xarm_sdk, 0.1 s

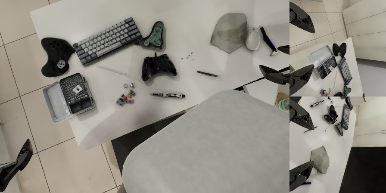R 266 -431 198, 75 35 -57, 40 -91 -3, 92. L 269 453 195, 76 -28 -59, -36 -93 -1, 92. Camera 165 45 833, 15 -5 -99, -31 -95 0
right.set_servo_cartesian([266.2, -430.6, 197.7, -177.3, -55.4, 21.6])
right.set_gripper_position(850)
left.set_servo_cartesian([269.0, 452.8, 194.6, -178.7, -53.7, -22.0])
left.set_gripper_position(850)

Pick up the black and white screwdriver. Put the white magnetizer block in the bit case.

right.set_servo_cartesian([267.9, -427.9, 195.8, -177.3, -55.4, 21.6])
